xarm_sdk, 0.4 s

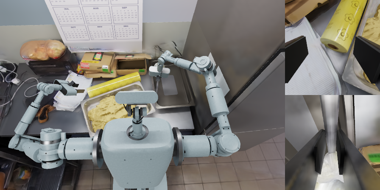R 668 -169 121, 23 -3 -97, 17 99 1, 16. L 551 457 171, 46 -46 -76, -70 -72 1, 70. Camera -198 -9 1271, 52 -2 -85, -2 -100 1
right.set_servo_cartesian([668.2, -168.8, 120.6, 179.1, 13.5, 170.0])
right.set_gripper_position(151)
left.set_servo_cartesian([551.2, 457.0, 171.2, 179.3, -40.5, -43.7])
left.set_gripper_position(676)

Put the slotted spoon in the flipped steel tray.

right.set_servo_cartesian([717.2, -191.3, 132.7, 179.6, 16.8, 175.9])
right.set_gripper_position(0)
left.set_servo_cartesian([551.2, 456.9, 171.2, 179.1, -40.4, -43.6])
left.set_gripper_position(681)
